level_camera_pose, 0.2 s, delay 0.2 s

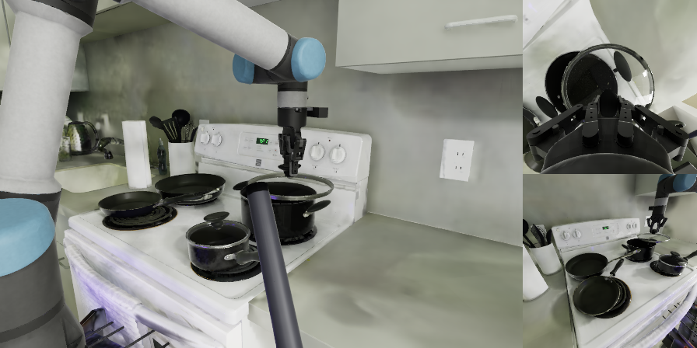R 77 179 809, 0 100 -1, 29 -1 -96, 33. Camera 378, 0 24 97, 100 0 0
R519545452500600499529499404033

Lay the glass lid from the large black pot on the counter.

R521544412500600499528499404000
